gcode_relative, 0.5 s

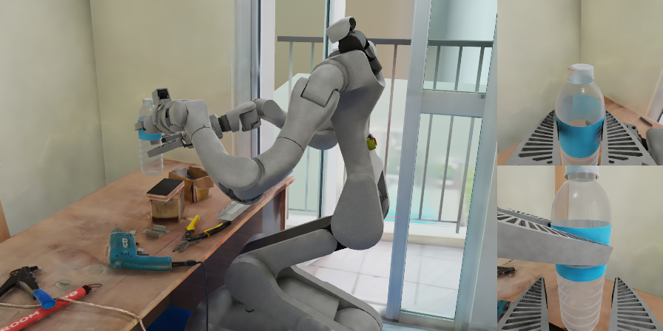R 456 20 232, 87 38 -30, 40 -92 -1, 116. L 461 19 307, 65 -68 -34, -72 -70 0, 80. Base. Camera -425 1682 845, 29 -89 -34, -95 -31 0

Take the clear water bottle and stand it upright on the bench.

T1 G91 G1 X5.2 Y2.9 Z0.6 A-0.1 B-0.6 C0.2 S103.1
T2 G91 G1 X0.0 Y0.0 Z0.0 A0.0 B0.0 C0.0 S74.9
